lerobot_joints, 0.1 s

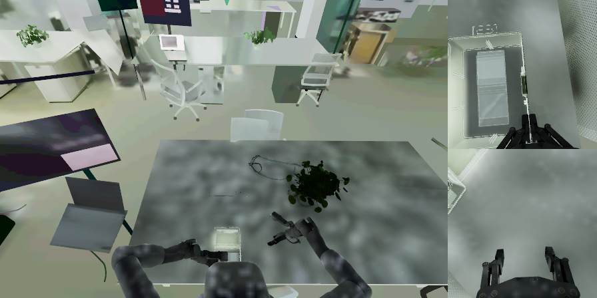R joints 42 54 -62 -73 39 43 46, 436 -271 82, 11 45 -88, 67 -69 -27, 59. L joints -72 41 122 -96 -48 14 -19, 315 46 42, -2 -55 -84, -100 3 0, 2. Camera -62 54 1358, 70 -3 -71, -2 -100 2
{"right_j1.pos": 42.1, "right_j2.pos": 54.1, "right_j3.pos": -62.3, "right_j4.pos": -73.4, "right_j5.pos": 39.3, "right_j6.pos": 43.2, "right_j7.pos": 46.0, "right_grip.pos": 82, "left_j1.pos": -72.5, "left_j2.pos": 40.6, "left_j3.pos": 121.7, "left_j4.pos": -95.5, "left_j5.pos": -48.2, "left_j6.pos": 14.2, "left_j7.pos": -18.8, "left_grip.pos": 2}

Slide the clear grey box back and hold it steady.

{"right_j1.pos": 41.1, "right_j2.pos": 55.2, "right_j3.pos": -60.4, "right_j4.pos": -67.8, "right_j5.pos": 42.6, "right_j6.pos": 40.9, "right_j7.pos": 48.0, "right_grip.pos": 82, "left_j1.pos": -71.7, "left_j2.pos": 37.7, "left_j3.pos": 120.6, "left_j4.pos": -94.8, "left_j5.pos": -49.6, "left_j6.pos": 16.0, "left_j7.pos": -17.4, "left_grip.pos": 0}
